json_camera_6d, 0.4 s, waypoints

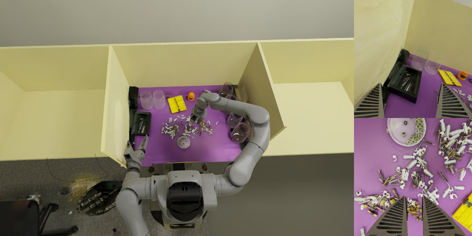R 136 23 1446, -7 40 91, -82 -54 17, 33. L -254 138 1272, -5 -64 77, 94 -29 -18, 119. Camera 1352, 0 -46 -89
{"right": {"position": [0.136, 0.023, 1.446], "rotation": [-0.566, 0.737, -0.370, -0.821, -0.543, 0.175], "gripper": 0.033}, "left": {"position": [-0.254, 0.138, 1.272], "rotation": [-0.340, -0.709, -0.617, 0.939, -0.292, -0.182], "gripper": 0.119}}

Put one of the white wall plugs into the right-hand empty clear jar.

{"right": {"position": [0.294, 0.021, 1.464], "rotation": [-0.568, 0.732, -0.376, -0.823, -0.507, 0.256], "gripper": 0.034}, "left": {"position": [-0.254, 0.138, 1.272], "rotation": [-0.340, -0.709, -0.617, 0.939, -0.292, -0.182], "gripper": 0.119}}
